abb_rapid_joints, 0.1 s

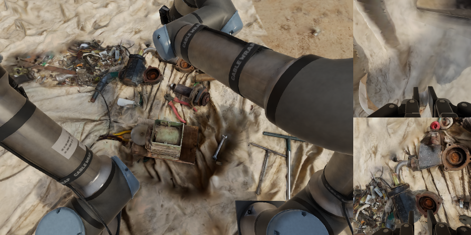R joints -57 -114 -95 -38 99 69, 646 36 258, 24 33 -91, -52 -75 -41, 21. L joints -41 -124 -98 -69 99 -63, 415 616 72, -34 -16 -93, 87 33 -38, 16. Camera 72 0 853, 38 1 -93, 1 -100 -1
T_ROB_R: MoveAbsJ [-57.4,-113.6,-95.2,-38.4,98.9,69.1], vmax, fine, tool0;
T_ROB_R: g_MoveTo 20.9;
T_ROB_L: MoveAbsJ [-40.5,-124.3,-97.6,-68.6,99.1,-63.5], vmax, fine, tool0;
T_ROB_L: g_MoveTo 16.0;

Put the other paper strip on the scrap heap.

T_ROB_R: g_MoveTo 21.2;
T_ROB_L: MoveAbsJ [-42.0,-125.5,-94.9,-70.4,98.6,-64.8], vmax, fine, tool0;
T_ROB_L: g_MoveTo 16.1;
